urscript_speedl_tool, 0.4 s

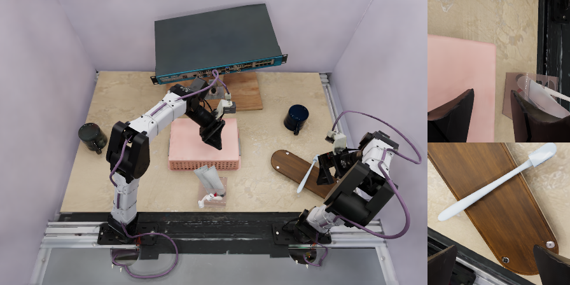R 424 880 343, -35 91 20, 88 25 39, 87. L 31 819 452, 75 60 -29, 4 -47 -88, 44. Camera 970, 1 88 48, 100 -1 0

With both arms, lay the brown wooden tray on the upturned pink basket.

speedl(in_tool([-0.100, 0.051, -0.010, -0.22, -0.02, -0.16]), a=5) # right
rq_move(4) # right
speedl(in_tool([0.058, -0.019, 0.096, -0.04, 0.03, 0.34]), a=5) # left
rq_move(79) # left
